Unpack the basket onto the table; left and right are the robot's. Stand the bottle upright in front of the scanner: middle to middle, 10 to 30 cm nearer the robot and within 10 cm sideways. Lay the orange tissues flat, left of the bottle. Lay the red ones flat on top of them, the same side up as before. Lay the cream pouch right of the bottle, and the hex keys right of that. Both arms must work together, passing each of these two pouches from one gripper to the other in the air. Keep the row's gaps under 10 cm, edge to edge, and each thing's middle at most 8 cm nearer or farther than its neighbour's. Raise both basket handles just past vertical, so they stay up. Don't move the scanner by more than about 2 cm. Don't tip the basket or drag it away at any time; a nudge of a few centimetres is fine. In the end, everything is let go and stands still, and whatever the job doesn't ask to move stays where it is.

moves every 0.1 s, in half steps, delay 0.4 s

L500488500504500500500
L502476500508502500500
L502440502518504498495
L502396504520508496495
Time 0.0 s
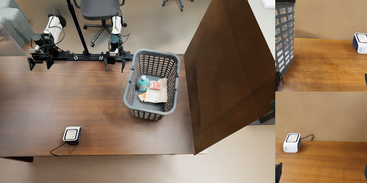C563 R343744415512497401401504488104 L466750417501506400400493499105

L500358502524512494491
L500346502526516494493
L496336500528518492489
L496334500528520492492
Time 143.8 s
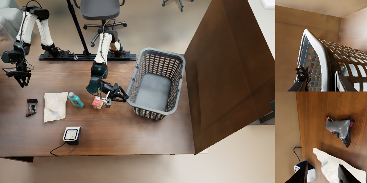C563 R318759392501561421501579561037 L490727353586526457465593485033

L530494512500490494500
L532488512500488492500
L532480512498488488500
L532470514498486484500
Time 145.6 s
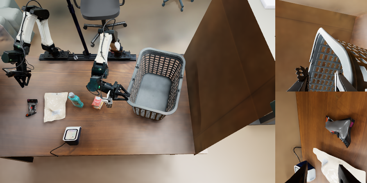C563 R318759392501561421501579561037 L494720354591515462475595480033

hold
hold
hold
L496498502498506502500
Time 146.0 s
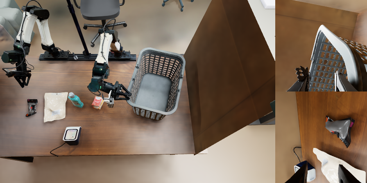C563 R318759392501561421501579561037 L495720355592515464477595481033

L492498504500512502500
L480492506500526506500
L470488508504538508500
L460488504506550510500
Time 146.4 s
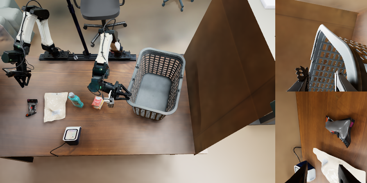C563 R318759392501561421501579561037 L495721355592515464476595481033

L454488500506556512500
L460490492506544508500
L458496488506540508500
L460504488504538506500
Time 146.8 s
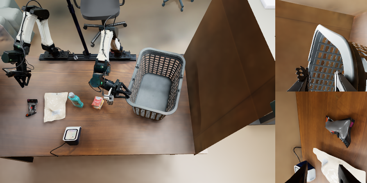C563 R318759392501561421501579561037 L494722358588517456473594482033

L464504490502532506500
L470498490500526504500
L472502488500520502500
L474508488500516502500
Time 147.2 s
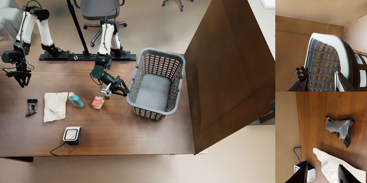C563 R318759392501561421501579561037 L491722360579522442466593490033

L476508488502514502500
L476512488502514502500
L476514488502514502500
L476514488504514502500
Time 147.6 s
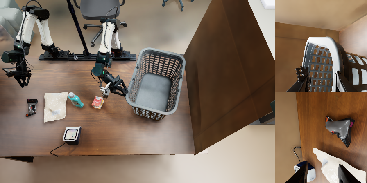C563 R318759392501561421501579561037 L489723360574523437464593492033

L476514488504514502500
L476514488504514502500
L476514488506514502500
L476514488506514502500
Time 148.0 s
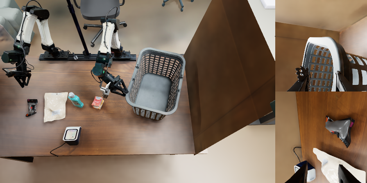C563 R318759392501561421501579561037 L489723360574522437464593490033

L480512488504512502500
L486504492502508500500
L494496496
L498496498
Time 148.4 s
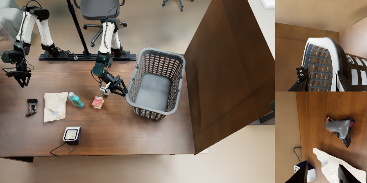C563 R318759392501561421501579561037 L489724360573523436463593491033

L502494500
L502494500
L502494500
L502494500
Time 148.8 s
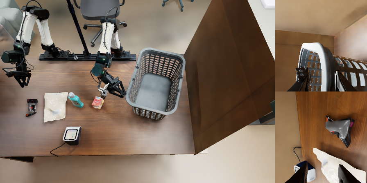C563 R318759392501561421501579561037 L486726359569526432462592496033

L502496500
L502496500
hold
hold
hold
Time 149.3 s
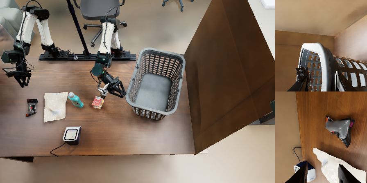C563 R318759392501561421501579561037 L486725359569525432462592496033

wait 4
L506498500
L510498500500498500500
L518502502
L524504502502496502500
L526508502
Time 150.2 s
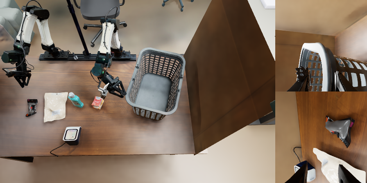C563 R318759392501561421501579561037 L486725359569525432462593495033

L532512504504496504500
L528512502504498504500
L524514500504498504500
L524514500504500506500
L524514500504500506500
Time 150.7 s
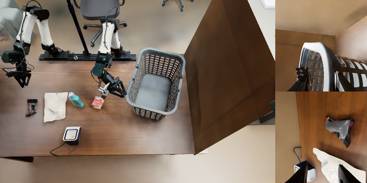C563 R318759392501561421501579561037 L487725359570525433462593495033

L526512500502500506500
L526512500
L526510500
L526512502502496504500
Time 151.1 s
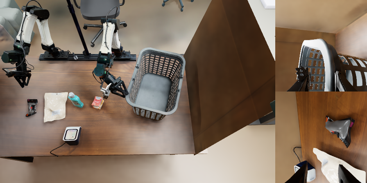C563 R318759392501561421501579561037 L490726359571526434462592496033

L526510504
L524510504
L524510504
L524510504
